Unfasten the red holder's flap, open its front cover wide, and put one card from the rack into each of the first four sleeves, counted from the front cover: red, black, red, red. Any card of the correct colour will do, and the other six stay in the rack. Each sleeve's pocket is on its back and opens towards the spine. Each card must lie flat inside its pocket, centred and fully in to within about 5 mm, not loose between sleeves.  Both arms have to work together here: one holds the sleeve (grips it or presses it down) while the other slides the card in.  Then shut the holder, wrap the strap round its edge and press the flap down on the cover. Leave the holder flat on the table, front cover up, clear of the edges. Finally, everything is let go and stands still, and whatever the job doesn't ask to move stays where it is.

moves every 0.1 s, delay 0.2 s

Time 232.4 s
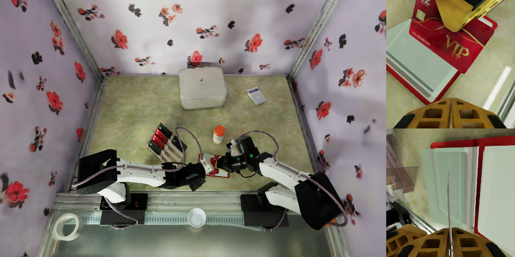C559 R523729332426567509566575491000 L508729323553578534553502415000

R516488510505503508500 L495498518505489492500
R513488505504500507500 L496497516505490493500
R510493498502496506500 L496497516504491494500
R510499493500495504500 L496497514504491494500
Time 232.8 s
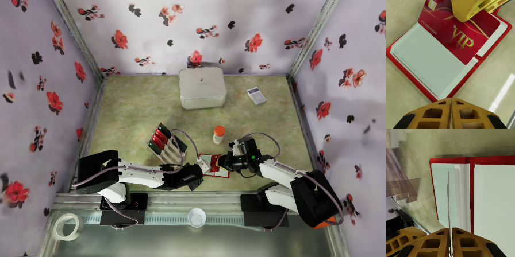C559 R525729336423562517561579490000 L506731326553575540558502419000

R510502493499496504500 L495499514503491495500
R509502492500496504500 L494500512503492495500
R508501493500496504500 L494500512503492496500
R508501494500496504500 L494501512503492496500
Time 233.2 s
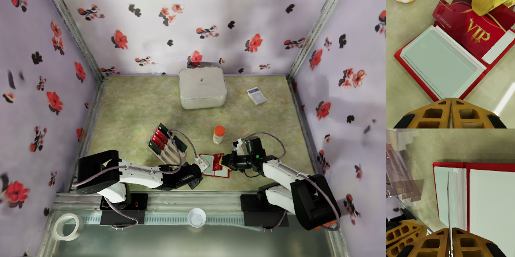C559 R529729336421558517558581491000 L506730328554571545563502422000

R508500494500496504500 L494501512503492496500
R505501494499497504500 L494501511503493497500
R502501493498497503500 L494501509502494498500
R500501493498497502500 L495501507501495498500
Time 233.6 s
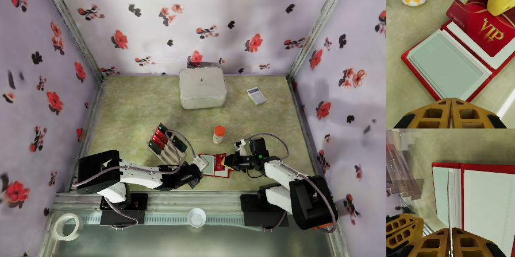C559 R531729336419556518556583493000 L505730330554569548565502424000

R500501495498497502500 L496501507501496498500
R500501495498498502500 L495502507501496499500
R500501495498498502500 L495502506501496499500
R501500496 L496502504501497499500
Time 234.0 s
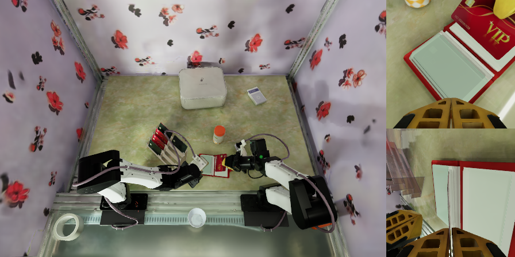C559 R531729335419556517555583493000 L505730330554568549566502425000

R501500497 L498501503
L499500502
hold
hold
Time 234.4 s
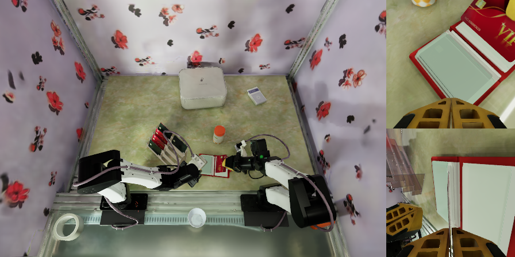C559 R531729334418555515554584493000 L504731331553567551568502427000

hold
hold
R496500503 L501504505
R494501505 L502507510
R492501506 L503508512500500501500
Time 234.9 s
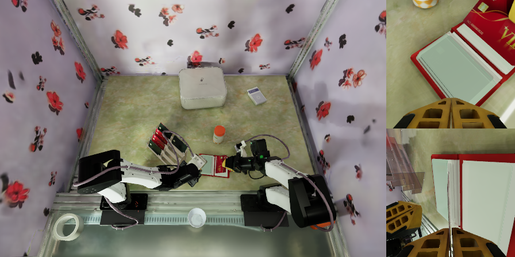C559 R531729334417555514554584493000 L504731332553567552569501427000

R492499508 L505505507
R493499509504501501500 L508503503500503499500
R495500509504502500500 L510502502500504499500
R495501508503502500500 L511503502500504499500
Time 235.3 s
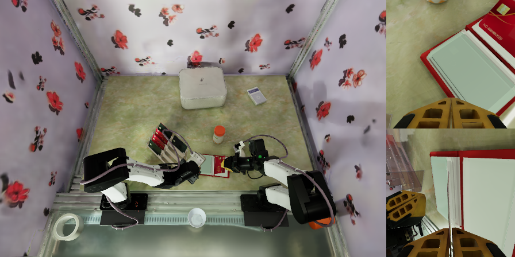C559 R530730334417554512553584491000 L503734336550568554572502431000

R494501507503502500500 L511504502500505499500
R495502507503502500500 L512503502500505499500
R496502507503502499500 L512500501500505498500
R498501507503502499500 L511497499500505498500
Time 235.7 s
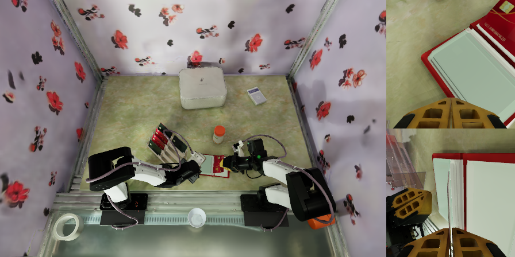C559 R528730334416553512552585491000 L503736338549568555573503431000

R498500507504502499500 L511495497500506498500
R499500507503502499500 L510495497500506499500
R499500506503502499500 L509496497499505499500
R499500505503502499500 L509496497499505499500
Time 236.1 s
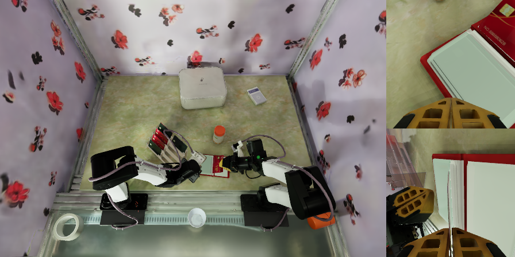C559 R528730335416553513552585492000 L504737338550567555573503431000

R499500503 L508496497499504499500
R500500502 L507496499500503499500
R500499502 L505496500
L503498500
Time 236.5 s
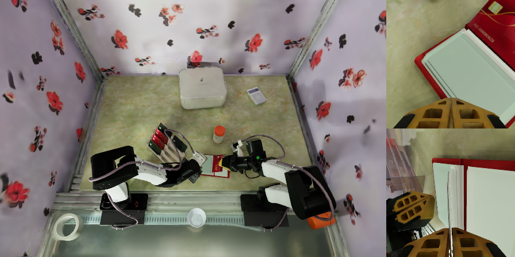C559 R528731336417553515553585492000 L505737338551568552570502429000

hold
hold
hold
hold
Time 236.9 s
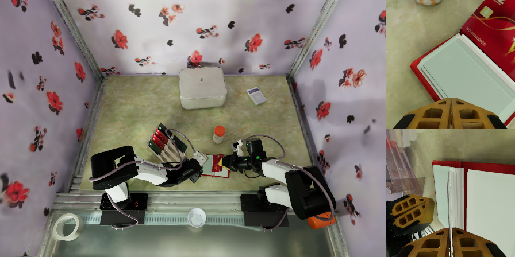C559 R528731336417553516553585493000 L506736337553567552569501428000

R499501499 L499503500
R498503498 L498506501499499502500
R498504497 L498508501
R498506498 L497510501499499503500
R498507499 L496511501499499503500
R498506500 L497508501
R499505501 L498505501
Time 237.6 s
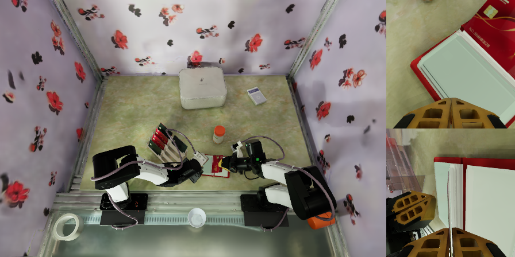C559 R527732335417553516553585494000 L506738338551569552569502428000

R499502502 L497505501
R500502501 L497505500
R500503500 L497505500
R500503500 L497505500
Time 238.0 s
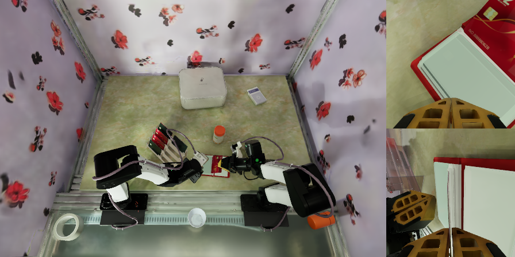C559 R527732335417553516553585494000 L506738338551569552569502428000

R500503500 L496505499
L496505499
L496505499
L496505499
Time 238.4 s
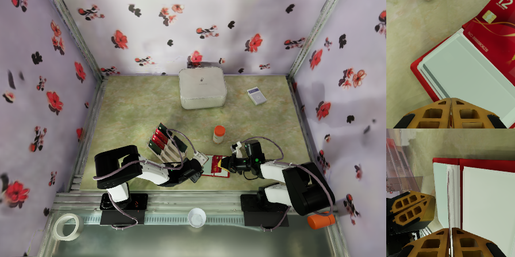C559 R527733335417553516553585494000 L507738338552568552570502428000

L496505499
L496504499
L496504499
L496504499
L497499499500500501500
L498494499500500500500
L500494499
L502495499
L501498499
L501501499500501501500
L501503499500501502500
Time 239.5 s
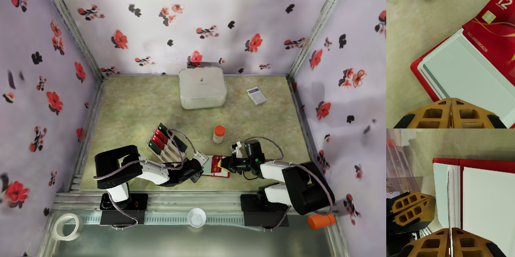C559 R527733335417553516552585494000 L507738338551568552570502428000

L501505499
L501505498
L501505497
L501505496498502502500
L501505495498502502500
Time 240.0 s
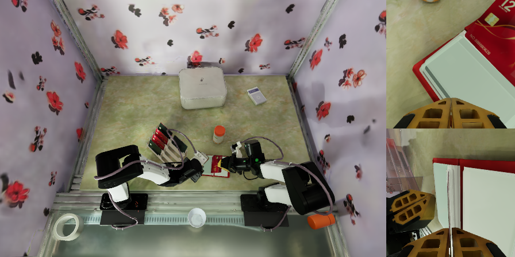C559 R527733335417553516552585494000 L507738339551568553570503429000

L501505495498502502500
L501504495498502502500
L501505495498502502500
L501505495497502502500
L500505495497502502500
L501505494497502502500
L500505494498502502500
L500505495498502502500
L500505494498502502500
L498497494498502500500
L496490494499502497500
L497489493499502498500
L498488493499503498500
L502490493499502498500
L506491494499502497500
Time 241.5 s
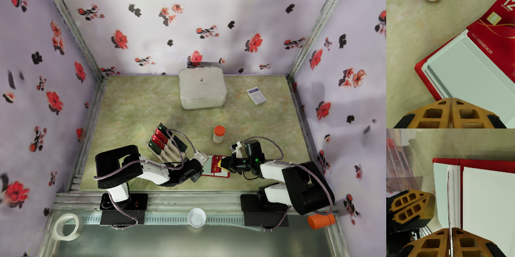C559 R527733335417553516552585494000 L506738339550568554571504429000

L506494495499502497500
L504497496499502498500
L504499497499501499500
L504501496
L503504496498502500500
L502504496
L502504495
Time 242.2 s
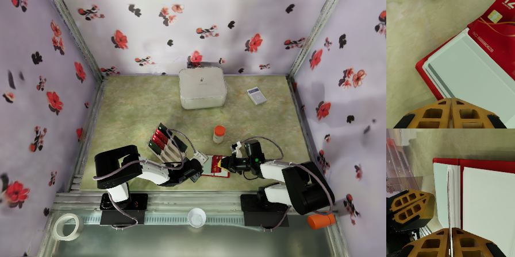C559 R527733335417553516552585494000 L506738339550568554571504429000

L501504494498502501500
L501504494498502501500
L501504494498502501500
L501504494498502501500
L501504495498502501500
L501504495498502501500
L501504494498502501500
L501504494498502501500
L501504494498502501500
L501504494498502501500
L501504494498502501500
L501504494498502501500
L502499494498502500500
L503493494499502498500
L505493494499503498500
L507493493499503498500
L507496494498503499500
L506499494498502500500
L506502494498502500500
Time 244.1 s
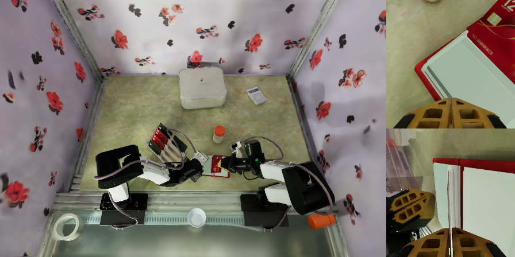C559 R527733335417553516553585494000 L506738339550568554571504430000

L505505494498502501500
R499501500 L504505494498502501500
R497502500 L504504493497503501500
R495502500 L503504493497503500500
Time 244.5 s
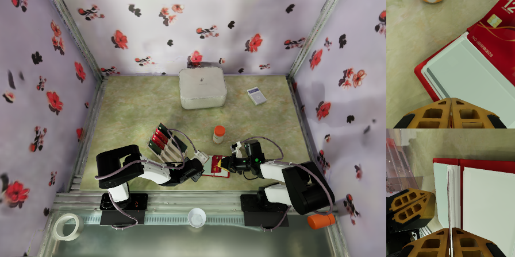C559 R527733335417553516553585494000 L507738340549568555571505430000

R493502499 L503504492497503500500
R495502500 L503504492497503500500
R497502500 L503504492497503500500
L503504492497503500500
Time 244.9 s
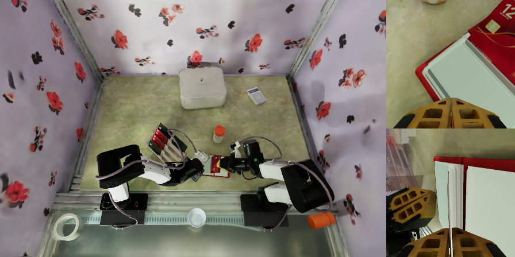C559 R525733335416553514552585495000 L507738340549568555572505430000

L503504492497503500500
L503504492497503500500
L503504492497503500500
L503504492497503500500
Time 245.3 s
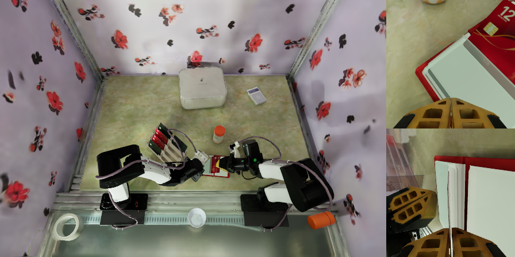C559 R525733335416553514552585494000 L507738340549568555572505430000

L503504492497503500500
L503504492497503500500
L503504492497503500500
L503504492497503500500
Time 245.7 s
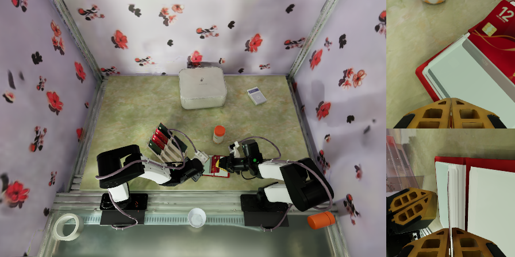C559 R524733335416553515552585494000 L507738340549568555572505430000

L503504492497503500500
L503504492497503500500
L503498492498503499500
L503492492498503497500
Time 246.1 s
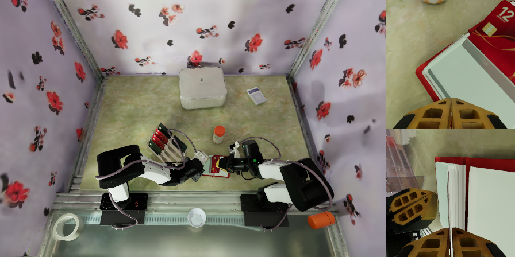C559 R524733335416552515552585494000 L507738340549568555571505430000

L503488492499503496500
L503484492499503494500
L503484492499503495500
L503484492499503495500
L504487493499503495500
L505488494499503495500
L506488494499503495500
L506488494499503495500
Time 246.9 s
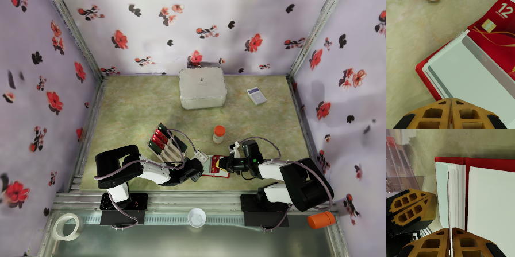C559 R524733335416552515552585494000 L506738339549569554571505430000

L506488494500503495500
L506488494500502495500
L505488494500502495500
L506488494499503495500
L505488494499503495500
L506489496500502495500
L505490499501501496500
L504494500
L503496502
